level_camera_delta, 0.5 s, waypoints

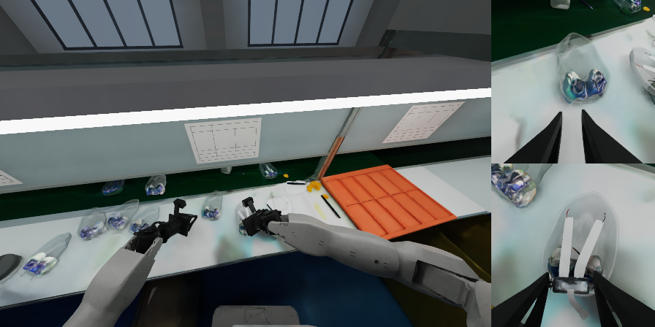R 18 658 290, -36 85 38, 82 10 56, 52. L -240 646 306, 38 63 67, 92 -17 -36, 22. Base. Camera 728, 0 70 71, 100 0 0

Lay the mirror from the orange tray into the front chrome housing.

R499513508499500499485 L500500500500500500501 B500500500
